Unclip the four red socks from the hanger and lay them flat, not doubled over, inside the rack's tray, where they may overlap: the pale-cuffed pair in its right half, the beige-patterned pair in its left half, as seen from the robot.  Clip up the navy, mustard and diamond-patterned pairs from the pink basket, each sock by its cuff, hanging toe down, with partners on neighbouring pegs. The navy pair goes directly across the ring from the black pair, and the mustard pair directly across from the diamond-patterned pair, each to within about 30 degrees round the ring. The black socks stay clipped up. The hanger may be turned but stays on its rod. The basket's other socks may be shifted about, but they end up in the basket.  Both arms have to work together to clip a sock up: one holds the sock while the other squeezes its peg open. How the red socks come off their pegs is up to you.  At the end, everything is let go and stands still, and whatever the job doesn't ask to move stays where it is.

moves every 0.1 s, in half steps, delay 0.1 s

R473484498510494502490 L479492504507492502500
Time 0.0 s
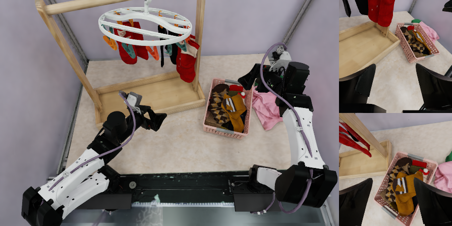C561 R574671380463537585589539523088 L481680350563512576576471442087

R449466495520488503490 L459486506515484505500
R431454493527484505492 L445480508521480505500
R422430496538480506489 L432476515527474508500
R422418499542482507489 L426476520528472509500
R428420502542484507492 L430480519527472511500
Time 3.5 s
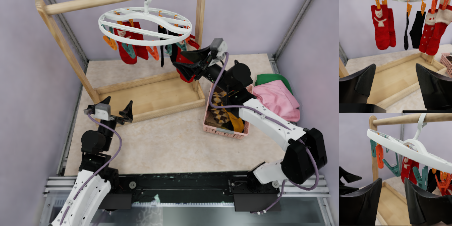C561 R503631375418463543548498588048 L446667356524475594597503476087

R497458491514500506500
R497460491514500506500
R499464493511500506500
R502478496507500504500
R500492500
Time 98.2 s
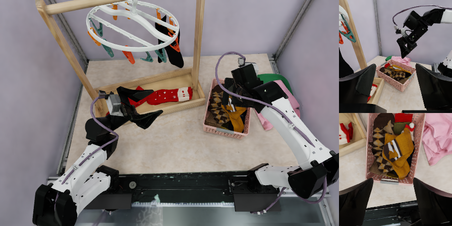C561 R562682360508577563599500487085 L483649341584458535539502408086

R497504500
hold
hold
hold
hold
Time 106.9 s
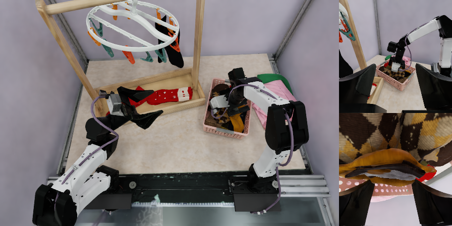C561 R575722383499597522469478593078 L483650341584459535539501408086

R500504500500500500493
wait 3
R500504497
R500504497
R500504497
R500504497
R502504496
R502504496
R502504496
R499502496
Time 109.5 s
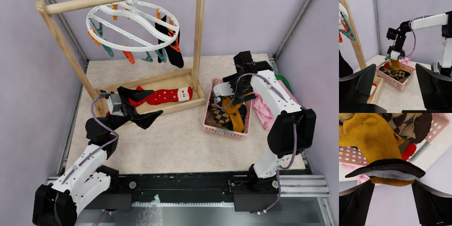C561 R575695385498596528469473591078 L483650341584459535539501408086

R485396478505496509490
R480392478507494513490
R459402470504494521490
R435420457498490530490
R418432448492488535490
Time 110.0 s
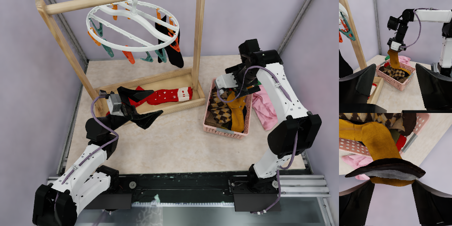C561 R572681384492595530468470590078 L483650341584459535539501408086

R407436442492488541490
R406438437490490542490
R410444439490492542490
R409440435490492545490
R409436435490492548490
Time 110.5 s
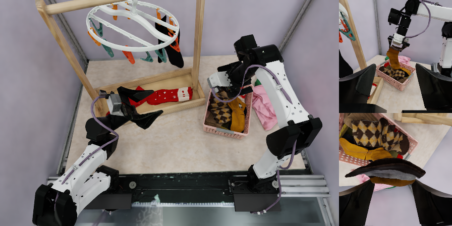C561 R559676377474594523468470590078 L483650341584459535539501408086

R420436438491492546490
R417430435490490548490
R416426431488490549490
R426432438490490545490
R420432432487488548490
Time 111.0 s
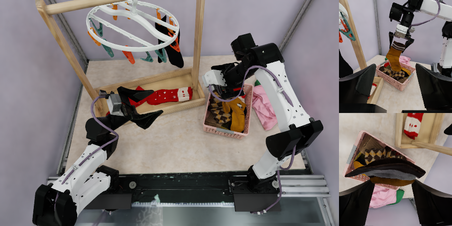C561 R544670369452587513471470591078 L483650341584459535539501408086

R420432429484486550490
R430434440489488543490
R423434435486486546490 L519496491511504500500
R417434432486486549490 L539490483523508504500
R426438438487486545490 L540490482523508504500
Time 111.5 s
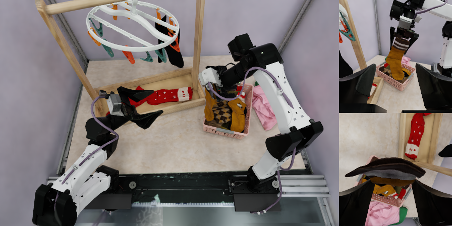C561 R533666361436576501471474592078 L485650340585459531536503407086

R420444435490488548490 L542484483528506504500
R419454436490488548490 L536484488530502502500
R417462441489490546490 L534480490531502501500
R421456451493492545490 L533484491527502499500
R430456464497494541490 L524488494524500499500
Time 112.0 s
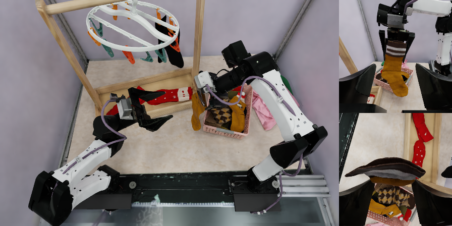C561 R521665352422563492471476593077 L494648336589457518528518406086

R442458470499494537490 L517488495521498499500
R450456473500494533490 L513490496517498501500
R456456476500494530490 L511490498514498500500
R461460476501494527490 L511494500511498500500
R465462475502494526490 L511498500508498500500
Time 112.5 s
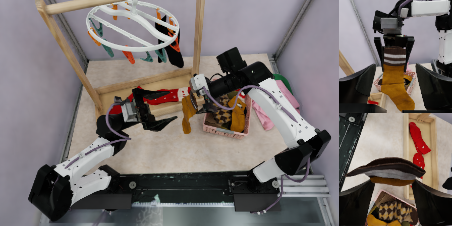C561 R515665349416554490474476593077 L496646335589456513527526407086

R468462475501494524490 L511502500508500500500
R471460475501494524490 L510500499508500500500
R474458478502494523490 L508498500506498500500
R478460479502494520490 L507498499
R484460482504494516490
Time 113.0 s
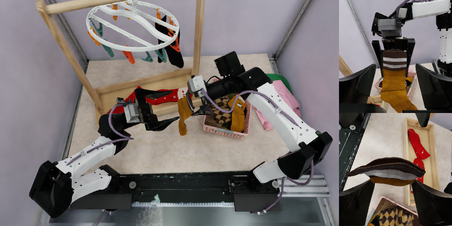C561 R511665348413549490475476594077 L498646334589456510526530408086

R486462483504494516490
R489464483504494513490 L500504506
R491464481504492513490 L500502506
R492468483502494511490 L500502506
R495476489503496509490 L500504503
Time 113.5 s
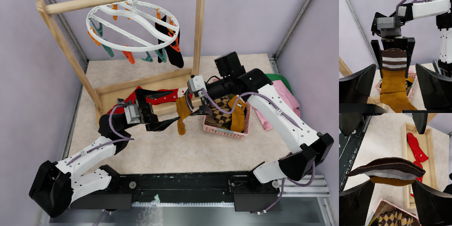C561 R510663346412546489475474593077 L499645334589455510526532409086

R496484496 L500504503
R497492500 L501504501
hold
hold
hold
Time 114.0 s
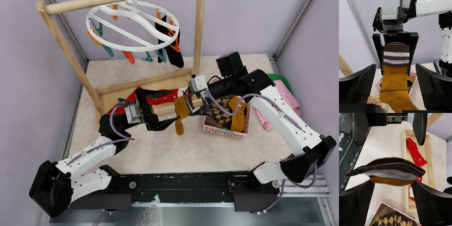C561 R509660345410543488475473593077 L499646335589456511527531409086

hold
hold
hold
hold
hold
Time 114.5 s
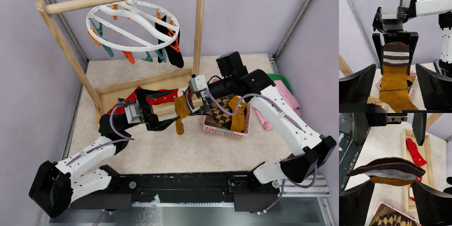C561 R509660345410542488475472593077 L499646335589456511527531409086

R500504503
R500506503
R501506501
R501506501 L516498502
R501506501 L527496505
R501506501 L535496508
R501504501 L535498517
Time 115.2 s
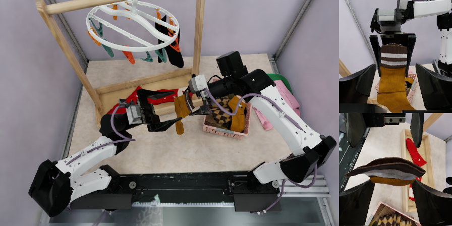C561 R509660345410542488475472593077 L501645333589455509525532408086

R501504501 L525502521
R501504501 L521502519
L518502516
L521504516
L522506515
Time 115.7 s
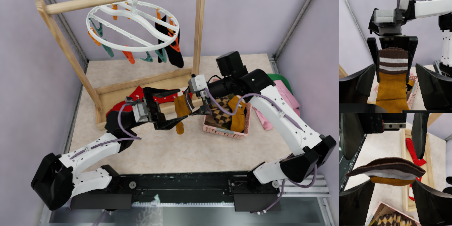C561 R509660345410543489475472593077 L506645335589455510526531408086

L521504516
L515502513
L510500510
L505500509
L505502509
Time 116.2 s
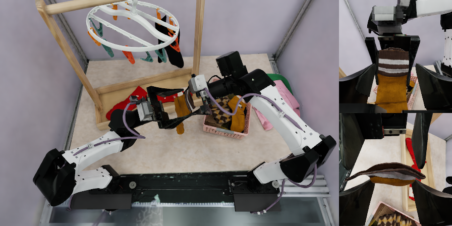C561 R509660345410543489475472593077 L508645336589456510526531409086

L504502507
L504502507
L504502507
L501500504
hold
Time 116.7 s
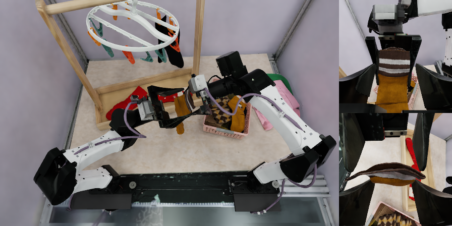C561 R509660345410543489475472593077 L508645337589456511526531409086

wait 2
L504498502
L508496503
L514496503
L517498503
L518502505
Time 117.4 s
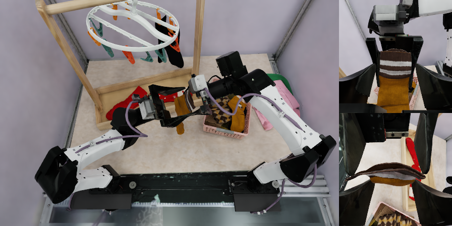C561 R509660345410543489475472593077 L510645337589456511526531409086

L520504506
L520506506
L515504505
L510500502
L504496502
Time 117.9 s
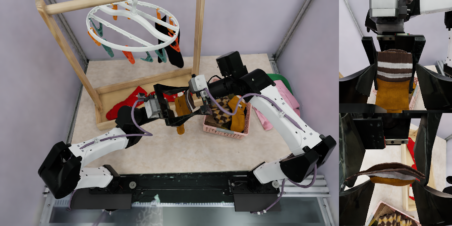C561 R510660345411543489475472593077 L513646338589457511526530408086

L503496500
hold
L503500500501500499493
L503500500501500499493
L503500500501500499486
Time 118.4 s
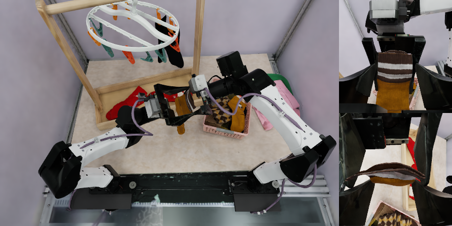C561 R510660346411543489475472593077 L513645338589456511526531409081

L500500500501500499486
R496498498 L501502499500502500486
R496496501 L503502494501504501486
R497498500 L503502494501504501493
R497498500 L503502494501504501493
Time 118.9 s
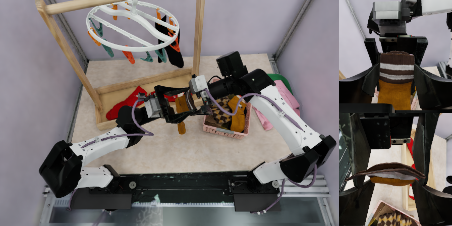C561 R510661345411544489475472593077 L513645339589455512528531409071

R496496498 L502502496501504501493
R496496498 L500502494
R496496498 L502502496
R497496500 L502502496
R496496498 L502502496
R497496500 L502502496
R497496500 L502502496
R497496500 L502502496
R497496500 L502502496
R497496500 L502502496
R497496500 L502502496
R496496498 L502502496
R497496500 L502502496
R497496500499498501514 L502502496
R497496500499498501510 L502502496
R496496498499498501509 L502502496
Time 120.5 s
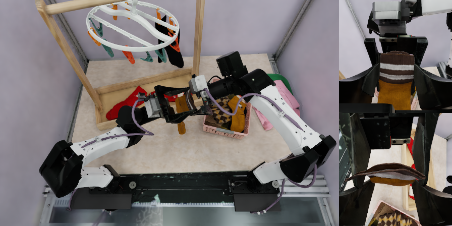C561 R510661345411544489475473593082 L513645339589455511527531409071

R497496500
R497496500
R497496500
R497496500
R524482502
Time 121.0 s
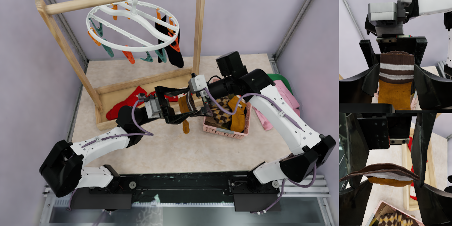C561 R510661345411544489475473593086 L513645338589456510526532409071

R551470507
R558466506
R549462509507508507495 L473508515494488497490
R530470502507514510495 L447516528492478494490
R516478499505516511500 L435520533490474493490
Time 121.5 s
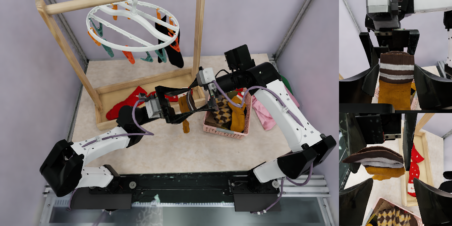C561 R515657349409541490478473594084 L513646339589456510526532409071

R505472509508524517492 L418518544489466488490
R497470520509532522493 L408510548491462484490
R492474527509532519494 L414506542491464481490
R489470535511536520492 L409508544491464481490
R487464545513542520493 L408506542491464478490
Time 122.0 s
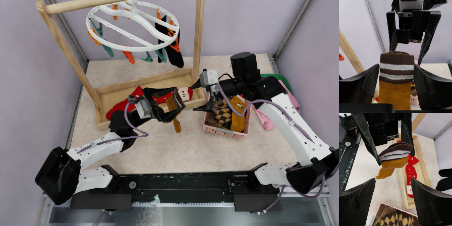C561 R513654348405531502492470595073 L501652346584455530544525414071

R491472544512540519495 L414508540491466481490
R493468545513544520493 L408508539491464481490
R494462549515546522493 L407506538492464480490
R496466548513544520494 L413506535494466481490
R497462549512546522492 L410510538492466480490
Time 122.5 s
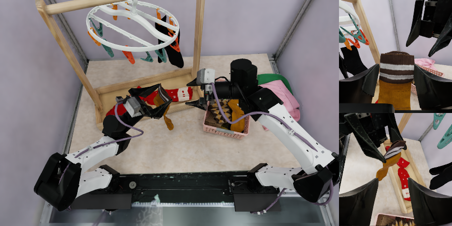C561 R509652351404521517510468594063 L489655354575453547560518423071

R497462552513550523493 L408510537492464480490
R501464548512546522495 L413510532494466481490
R501460551515552525492 L436504519496476484490
R502454558516556529493 L459496506499486487490
R501452559516562532494 L473492498500492489490
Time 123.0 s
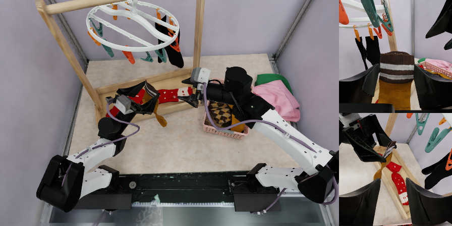C561 R503650356407509536531467589049 L477658361562451562574511434071

R502448564516564534500 L479494495500494492490
R505446569516568534500 L479494495500494492490
R506452574514570536500 L479496495502494493490
R509458574513570534500 L482494495502496493490
R515456571512570536500 L489494497502498496490
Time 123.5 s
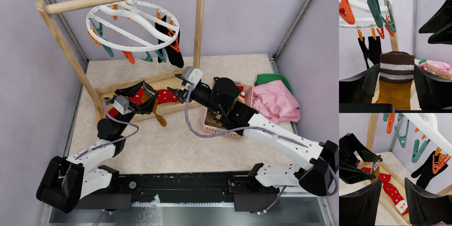C561 R495644361419491558558470576049 L475658361559450563576509435071

R520454569513572537500 L496496498
R522448564511572539500
R525442559513568537500
R531436553514562536500
R539426548514558533500 L501504501
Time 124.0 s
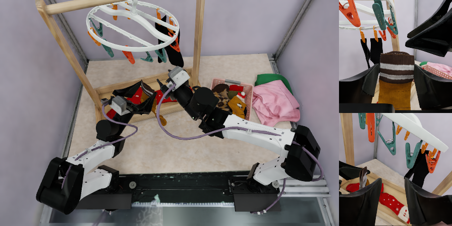C561 R488645369441479578580478555049 L474657361558448563576508436071

R545430537512546527500 L501504501
R544438530511540523500 L501504501
R540448525509536519500 L501504501
R532456525508536517500
R526462525505536514500 L503504500
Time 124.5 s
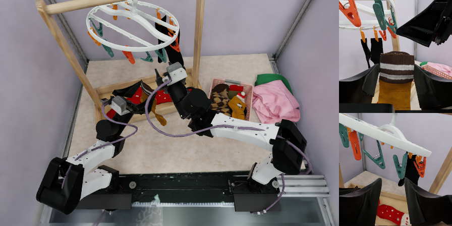C561 R489638372457468584590487541049 L474657361558448563576508436071

R525466523505536514500 L503504500
R530468521504530510500 L503504500
R535470517504526507500 L503504500
R538474514503520503500
R535474511501518501500 L503504500
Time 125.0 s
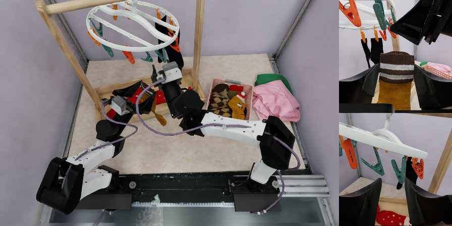C561 R488637374467464587594491532049 L474657361558448563576508436071

R532478511500516500500
R529480511500516500500
R525482509500514500500
R521488508500510500500
R514496506
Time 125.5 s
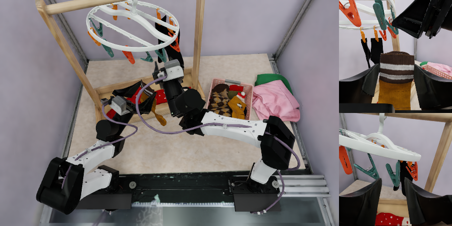C561 R491634375473463589596492526049 L474657361558449563576508436071

R508498503
R503498500
hold
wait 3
R494502514500486497500
R489508529499474496500
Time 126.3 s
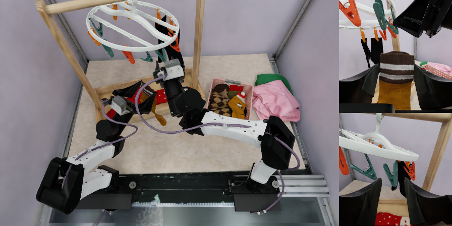C561 R491634375473464589596491525049 L474657361558449563576508436071

R488508528497474494500
R479508525496478496500
R467506514496482496500
R461504514497484497500
R468506513497488497500
